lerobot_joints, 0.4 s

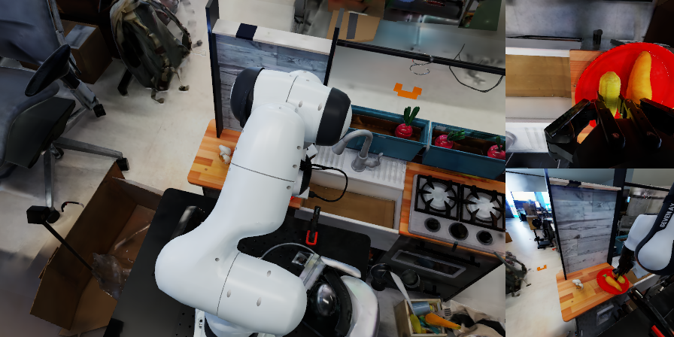R joints -3 56 0 -123 -14 189 6, 517 5 31, 16 4 -99, -9 100 2, 26. Camera -185 -96 1265, 50 15 -85, 29 -96 0
{"j1.pos": -2.6, "j2.pos": 56.2, "j3.pos": -0.5, "j4.pos": -123.1, "j5.pos": -14.4, "j6.pos": 189.2, "j7.pos": 6.1, "grip.pos": 29}

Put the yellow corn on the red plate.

{"j1.pos": 0.0, "j2.pos": 57.8, "j3.pos": -2.3, "j4.pos": -121.5, "j5.pos": -12.2, "j6.pos": 189.6, "j7.pos": 6.0, "grip.pos": 0}
